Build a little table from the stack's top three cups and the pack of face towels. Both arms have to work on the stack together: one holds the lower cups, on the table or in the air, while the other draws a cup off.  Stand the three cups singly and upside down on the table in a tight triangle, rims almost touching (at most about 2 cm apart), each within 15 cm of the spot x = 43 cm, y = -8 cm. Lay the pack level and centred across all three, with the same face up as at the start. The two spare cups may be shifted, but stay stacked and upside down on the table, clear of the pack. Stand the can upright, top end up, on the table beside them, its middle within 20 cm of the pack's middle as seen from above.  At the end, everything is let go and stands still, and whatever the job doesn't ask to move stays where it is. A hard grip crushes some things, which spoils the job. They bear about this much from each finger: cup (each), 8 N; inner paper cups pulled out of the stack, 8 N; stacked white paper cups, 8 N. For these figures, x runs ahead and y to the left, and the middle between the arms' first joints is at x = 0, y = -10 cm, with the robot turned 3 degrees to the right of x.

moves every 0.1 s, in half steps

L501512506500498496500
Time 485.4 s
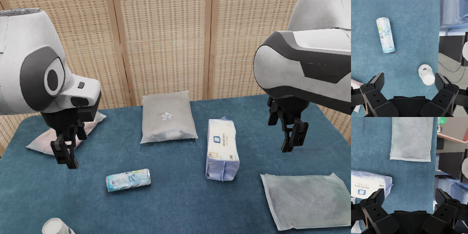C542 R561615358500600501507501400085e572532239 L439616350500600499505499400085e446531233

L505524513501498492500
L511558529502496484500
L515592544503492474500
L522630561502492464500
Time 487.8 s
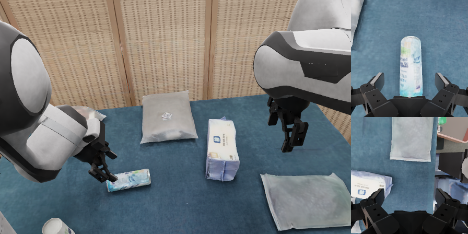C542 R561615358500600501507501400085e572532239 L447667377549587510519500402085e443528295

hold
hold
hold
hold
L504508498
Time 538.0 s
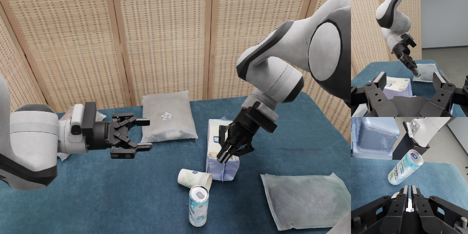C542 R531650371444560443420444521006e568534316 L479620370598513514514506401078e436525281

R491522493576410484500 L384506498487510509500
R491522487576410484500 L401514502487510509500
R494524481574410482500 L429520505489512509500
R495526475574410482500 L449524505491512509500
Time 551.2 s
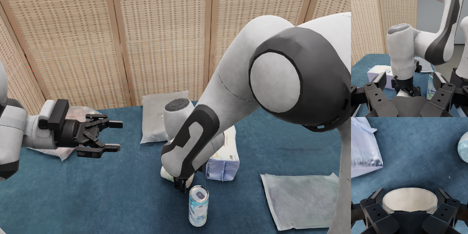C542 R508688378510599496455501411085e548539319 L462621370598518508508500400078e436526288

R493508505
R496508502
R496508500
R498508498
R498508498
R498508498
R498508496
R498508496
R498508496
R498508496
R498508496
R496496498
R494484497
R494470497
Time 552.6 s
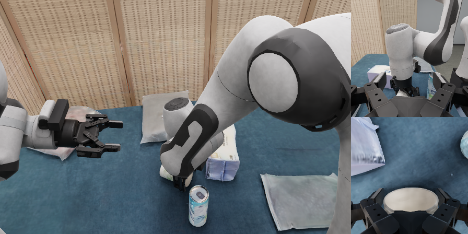C542 R507688379510599497455501411085e548539319 L462621370598518508508500400078e436526288

R494454497
R494428495 L506506503494492501507
R497404494 L510514505488484503507
R501380490494504501500 L523528510469464505506
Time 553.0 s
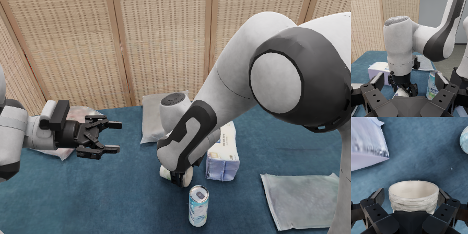C542 R505683381510599497455502411085e548538318 L461623370597521510512495401085e435526286

R506364485490508503500 L537536516457444506500
R522368480475524509500 L552546520443426506500
R541380476460536514500 L561548514437414505500
R561394478444554520500 L563550509431410507500
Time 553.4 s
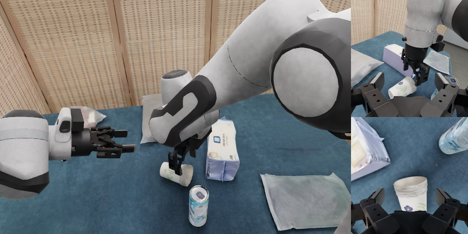C542 R505670381509599489445495416085e552534311 L466631375589533532542474413085e434524275

R572406481431566527500 L562552505429408507500
R574418484424576530500 L558556504429410507500
R570426487420580534500 L555562508429410509500
R561438490420582536500 L555570514427412508500
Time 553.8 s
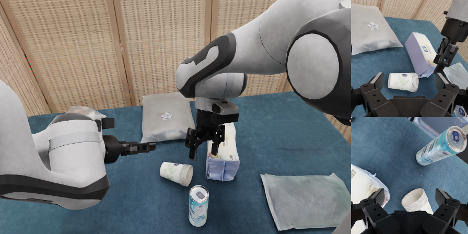C542 R519659380489589457420466450085e559533314 L475639376564554555577453456085e435524263

R551448493420584538500 L556578520425412510500
R545452497420586538500 L553580530429418511500
R518460498443562530500 L545578535445436508500
R518454502443562530500 L533582534453452507500
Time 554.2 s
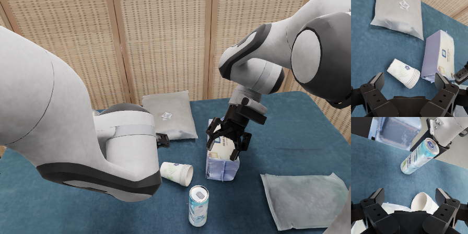C542 R532656379454564438416447508085e567540325 L483645376537576553586450512085e443523271

R496452502461542524500 L521580530461462508500
R482448500476526522500 L517570528467466509500
R497444506467540525500 L509556527473470507500
R491442505473534523500 L530566517463460510500
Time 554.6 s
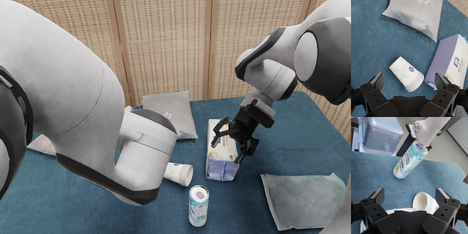C542 R535655378440551438421447532085e571543329 L485650381526584547583456533085e450524279

R515438506459554530500 L535584512446442512500
R513446507471542527500 L534582500449450511500
R525444509456558532500 L541602492432430515500e526520575
R535444510446572533500 L546624485414412519500e546530597
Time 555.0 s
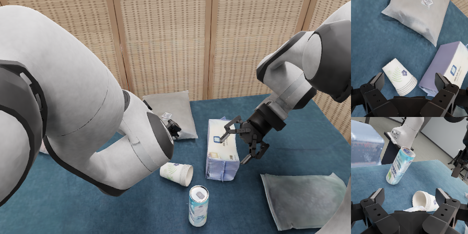C542 R540653379424535445435453560085e577546331 L490650385524587542579457544085e452525282

R541444508438582536500 L544636479405402522500e561538613
R550448507436586537500 L538644480400396530500e577548629
R543450509446578535500 L523638490408402537500e581552631
R535448510454570531500 L504630500417410542500e581554631
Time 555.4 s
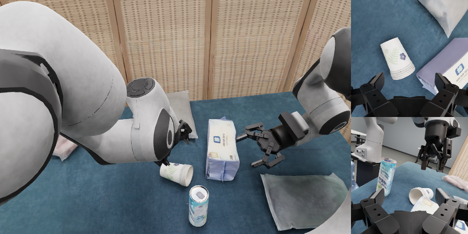C542 R550653379405513471469475592085e586548332 L499656382520596522565470570085e454526286

R517446512469552527500 L483614508433426541500e572552618
R505444515482540522500 L472596515452444535500e560546601
R492444515494526519500 L474576517469466525500
R488444517502520516500 L481560512482486514500
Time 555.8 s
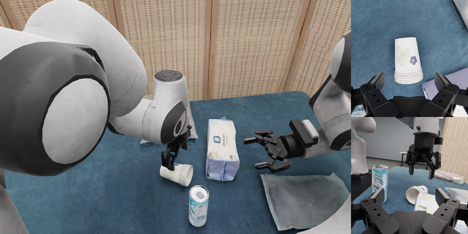C542 R553653379401506486485488598085e589549331 L499664383504600506547493588085e460530295

R486442517506514515500 L480546502487494511500
R488442517509514513500 L480538498489496509500
R488444517509512513500 L482532496489498509500
R488444517511512513500 L486530501491498507500
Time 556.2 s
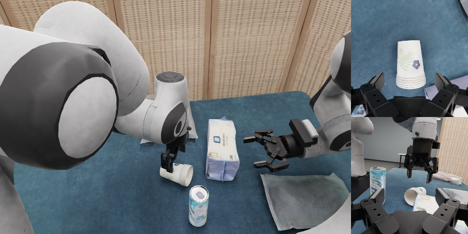C542 R552652380401504488487488599085e589548331 L497666383501600502545497589085e461531298

R491450511509510511500 L492524503494500503500
R494460503509508507500 L498516504
R498474500508506503500 L502508502
R498488496506504503500
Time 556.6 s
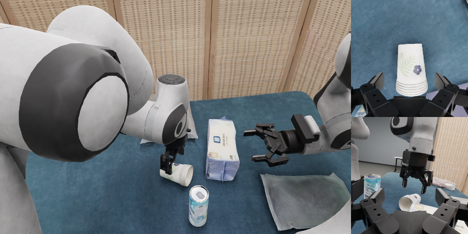C542 R551646381400500492492485599085e589546329 L496670384499600500545500589085e462532300

L502494498
R498508500 L500492498
R498512502 L500492496
R500510504 L498494496
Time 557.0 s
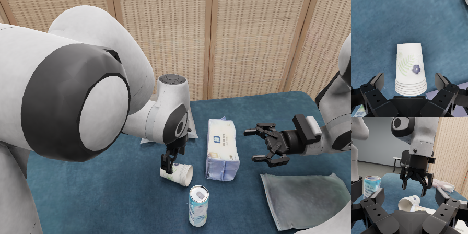C542 R551645380400499492493484598085e589545327 L496670384499600500545500589085e463532301

R501510506 L498494496
R501510506 L498494496
R501510506 L498494496
R502510504 L498494496
R502510504 L498494496
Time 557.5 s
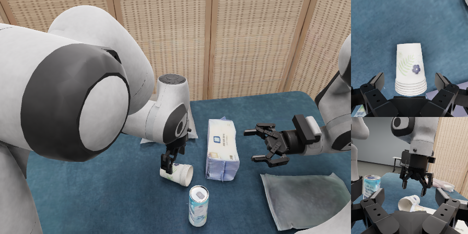C542 R551645380400500493493484598085e589545327 L496670384500600500545500589085e463532301

R502508504 L498494496
R502506504 L499496494
R502504504 L499498494
R500502504 L499500494
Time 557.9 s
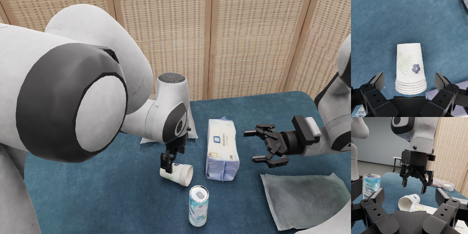C542 R551646381400500493493484598085e589546328 L496669384500600500545500589085e462532300

L498502496
hold
hold
hold
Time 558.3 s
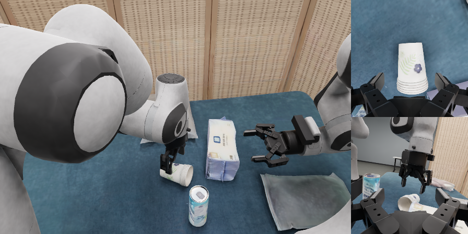C542 R551646381400500492492484598085e589546329 L496669383500600500545500589085e462532300

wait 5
L500514504500496500500
L497526508500492500500
L495544510502490500500
L493562513502488502500
L495576512500490502500
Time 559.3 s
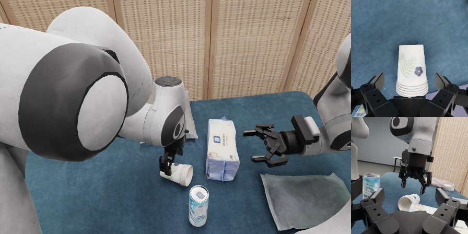C542 R551646381400500492492484598085e589546329 L495672383501600501542499591085e463533301

L499584512500492504500
L501586512500494504500
L505584513
L509574513
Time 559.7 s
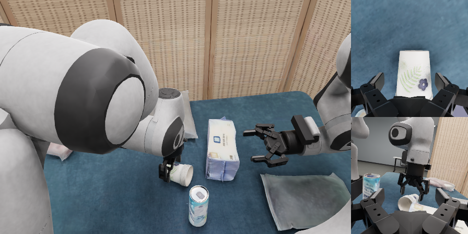C542 R551646381400500492492484598085e589546329 L493681383500600501540499592085e466536306

L513562513
L515552514
L516546516
L516538516
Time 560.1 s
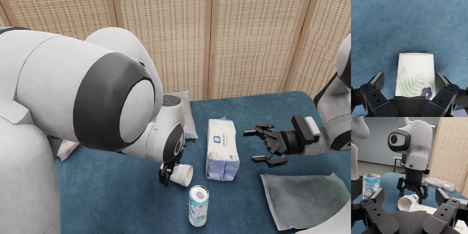C542 R551646381400500492492484598085e589546329 L493686383499600501540500592085e468538309

L516532516
L514528516
L514524516
L513522513
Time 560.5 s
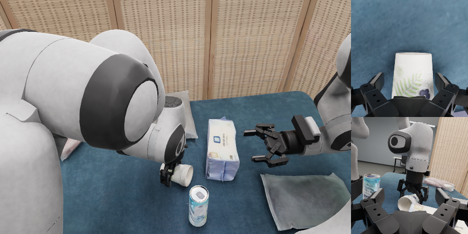C542 R551646381400500492492484598085e589546329 L494687384500600501540500592085e469540311

L509518509
L504510504
hold
L500496498
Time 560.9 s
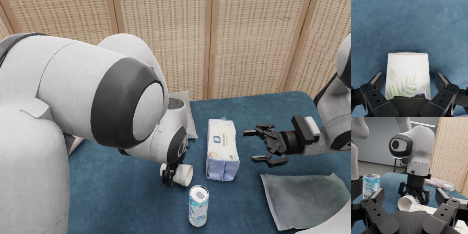C542 R551646381400500492492484598085e589546329 L495690385500600500540500592085e470542313

L498494496
L498494496
L498494496
L498494496
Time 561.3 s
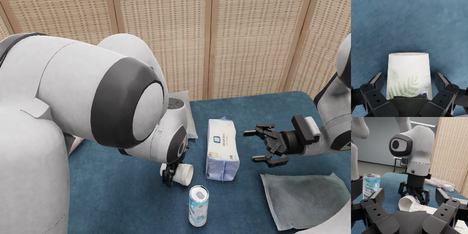C542 R551646381400500492492484598085e589546329 L495690385500600500540500592085e470542313

L498494496
L498494496
L498494496
L498494496
L498494498
L500494500
L500494500
L500494498
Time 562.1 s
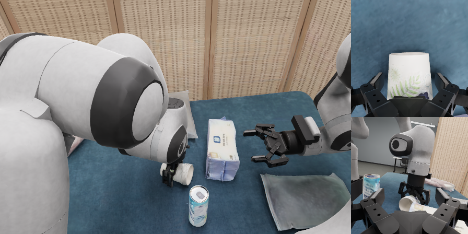C542 R551646381400500492492484598085e589546329 L495690386500600501539500592085e470542313

L500496498
L498498498
L498498498498500500477
L498498496498500500477
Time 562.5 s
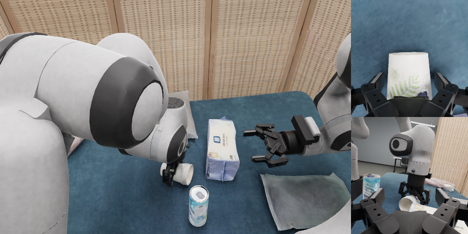C542 R551646381400500492492484598085e589546329 L495689386500600501539500592075e470542313

L498498496498500500478
L498498498500500500494
hold
hold
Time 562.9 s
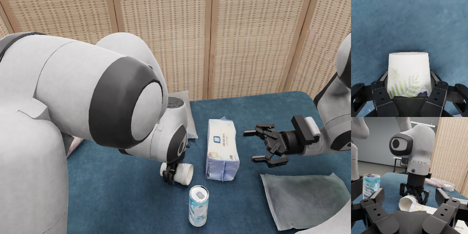C542 R551646381400500492492484598085e589546329 L495689385500600500539500592062e469541312

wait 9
L500490500
L500478500
L500462500500504500500
L500448500500508500500
L498450498498522502500
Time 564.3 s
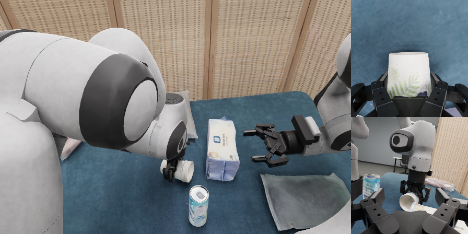C542 R551646381400500492492484598085e589546328 L496685386501600501540499592062e468539310

L498458498498538502500
L496466500500560504500
L496474500500576504500
L496476500500588504500
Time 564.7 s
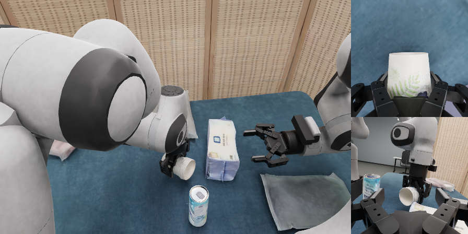C542 R551646381400500492492484598085e589546328 L497679386502600501563498577062e465537307

L498476502500594504500
L500474502500596504500
L500472504499598506500
L502472504500598504500
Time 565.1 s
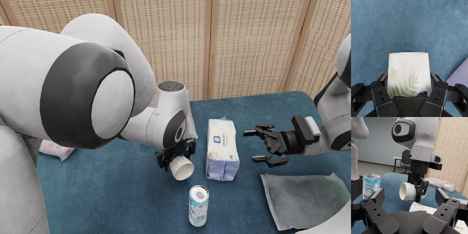C542 R551646381400500492492484598085e589546328 L497676386502600501589498546062e463535306

L502472504502598504500
L502476504504598502500
L500482504504598502500
L498488500506598501500
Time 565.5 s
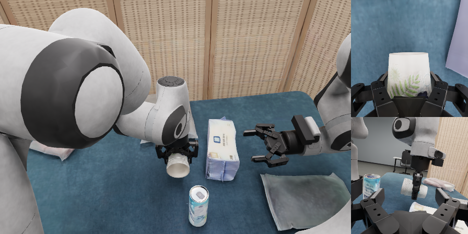C542 R551646381400500492492484598085e589546328 L499672386504600502600497493062e460534305

L496492496506598499500
L497494494508598499500
L499496492511598495500
L501496492511596495500
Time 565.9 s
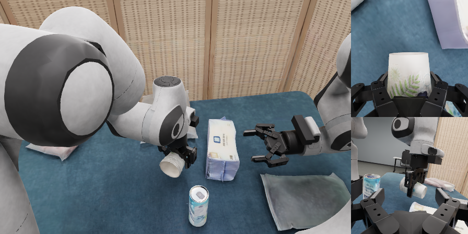C542 R551646381400500492492484598085e589546328 L499671385506600503584496446062e458533304

L503496490509596493500
L505496490509594493500
L507494493509594491500
L507496493510592485500
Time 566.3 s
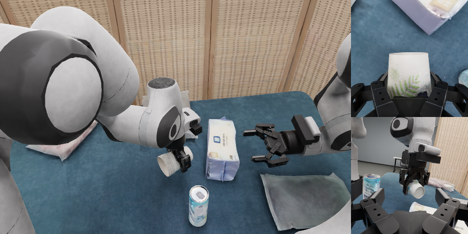C542 R551646381400500492492484598085e589546328 L499671384511599502549496413062e455532304

L509496491510592481500
L507496491511580471500
L505498494509558473500
L505498494508554463500
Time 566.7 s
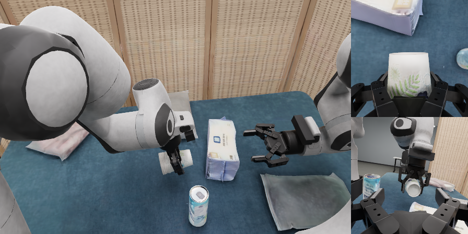C542 R551646381400500492492484598085e589546328 L499670382525597499512496401062e451532304

L506500497505542454500
L510500497503532454500
L512504499500528442500
L518508502496522427500
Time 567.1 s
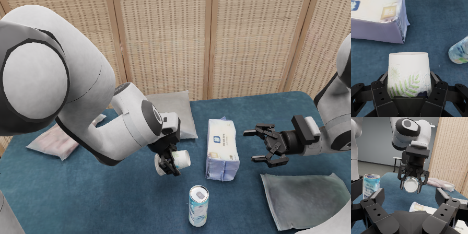C542 R551646381400500492492484598085e589546328 L498669380547588495494497400062e445532305

L524510505493518413500
L527510515490514404500e387578603
L528510525490510400500e371604617
L529510531490508402500
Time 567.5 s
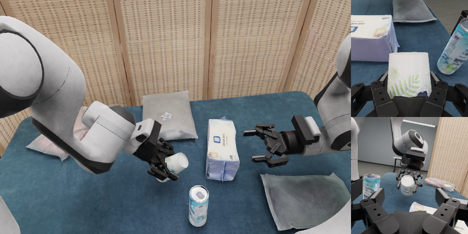C542 R551646381400500492492484598085e589546328 L499668376578561486485496401062e432538312

L527512533492506407500
L523514535492502419500
L521516534493500429500
L517514532495500447500
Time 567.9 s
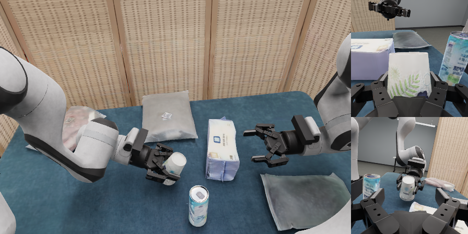C542 R551646381400500492492484598085e589546328 L501668376594528481481498402062e417552324

L513512528496502459500
L510510523499502476500
L504508521502502484500
L500510516503502490500
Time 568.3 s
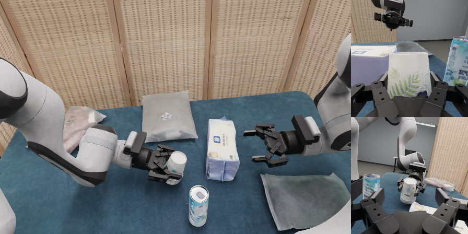C542 R551646381400500492492484598085e589546328 L502669378597517482482498402062e413560328

L499508512503502492500
L499510512503502494500
L499510510503502494500
L499512510503502494500
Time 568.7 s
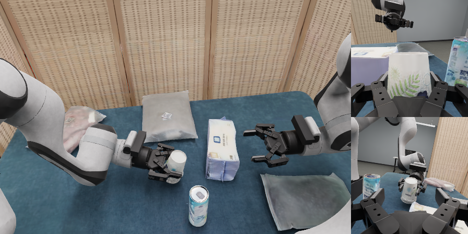C542 R551646381400500492492484598085e589546328 L502668379597515482482499402062e412560328

L499512506
L500512502
L500508500
hold
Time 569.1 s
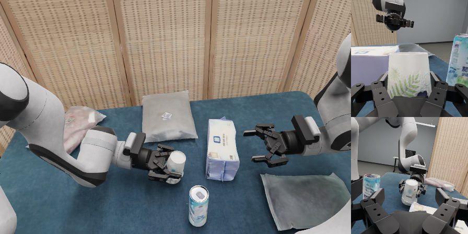C542 R551646381400500492492484598085e589546328 L502670380597513482481500402062e411563329

hold
L500496498
L500496496
L500496496
L500496496
L500496496
L500496496
L500496498
L498496498
L498496498
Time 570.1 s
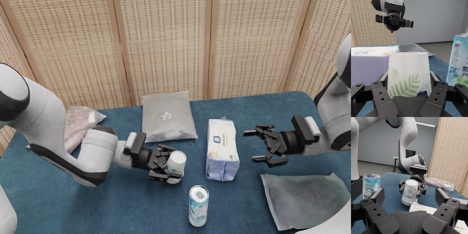C542 R551646381400500492492484598085e589546328 L502670380597513481481501402062e411564330

L498498498
L498500496
L499500494
L501502494
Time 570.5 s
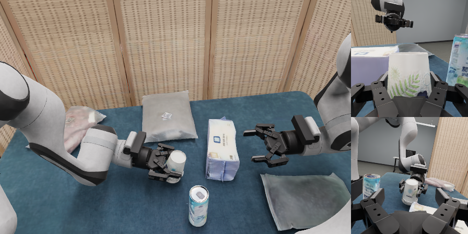C542 R551646381400500492492484598085e589546328 L502669380597514481480501402062e412563329

L500502496
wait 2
L498502504
L498502504
L498510504
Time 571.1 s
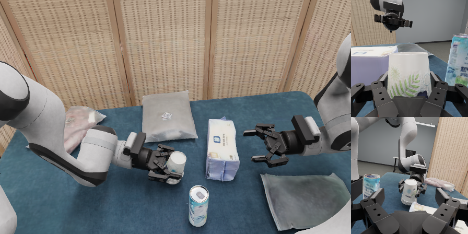C542 R551646381400500492492484598085e589546328 L502670379597514481480500402062e412563329

L500520504
L500530504
L502538504
L502538504
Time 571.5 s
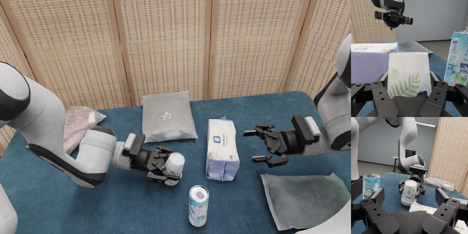C542 R551646381400500492492484598085e589546328 L501672379597515481481499402062e412563329

L502538504
L499534508
L497532510
L495532514503502494500
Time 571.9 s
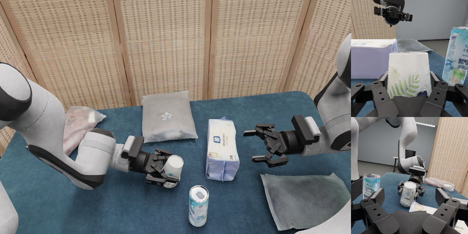C542 R551646381400500492492484598085e589546328 L499674378597516481481498402062e412564330

L495530514503502494500
L499526514503502492500
L505522513503502492500
L507518511501502492500
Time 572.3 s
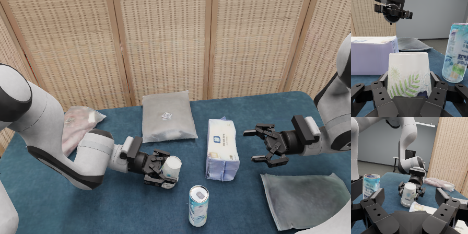C542 R551646381400500492492484598085e589546328 L498676379597517481481498402062e411565330

L509516511503502492500
L509516511503502492500
L509516509503502492500
L509514509501502492500
